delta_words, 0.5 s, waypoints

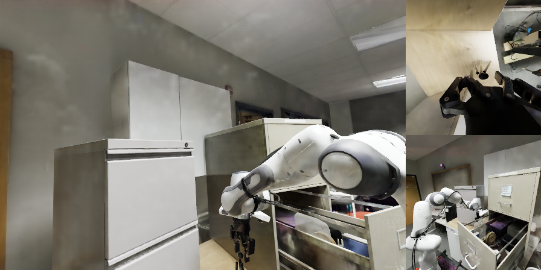R 138 422 859, -4 99 12, 40 13 -91, 62. Camera 620, 1 -10 100, 100 5 0

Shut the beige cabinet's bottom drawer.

R right 39 up 86 near 60 tipnear 1 cw 1 close 25
